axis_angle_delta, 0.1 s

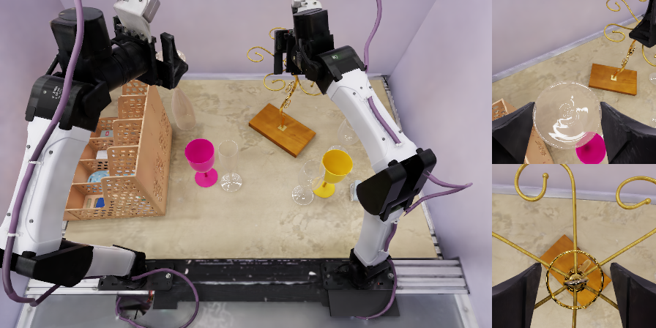R 498 -124 321, 87 5 -50, 7 -100 2, 77. L 371 168 438, 84 -46 -29, -48 -88 1, 71. Camera -112 9 859, 48 0 -88, 0 -100 0

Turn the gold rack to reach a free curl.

right position: -0.7 0.0 0.7; rotation: 0.31 -0.52 0.79 1.3; gripper: 3.8
left gripper: 5.2
